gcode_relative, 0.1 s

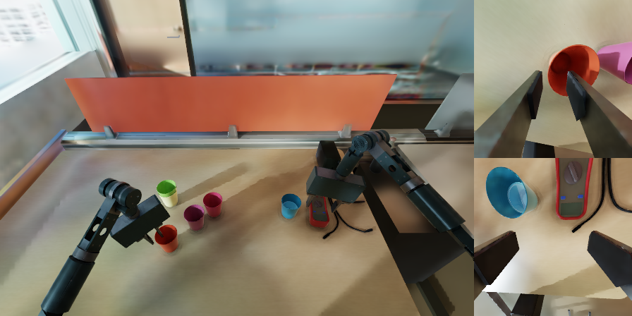R 581 -278 155, 3 13 -99, -17 -98 -13, 80. L 483 287 111, 9 -12 -99, 63 -76 15, 28. Base. Camera 104 1 809, 74 2 -67, 1 -100 -1

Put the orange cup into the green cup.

T1 G91 G1 X0.0 Y0.0 Z0.0 A0.0 B0.0 C0.0 S80.0
T2 G91 G1 X-2.0 Y1.0 Z-8.3 A0.1 B0.5 C0.1 S20.0
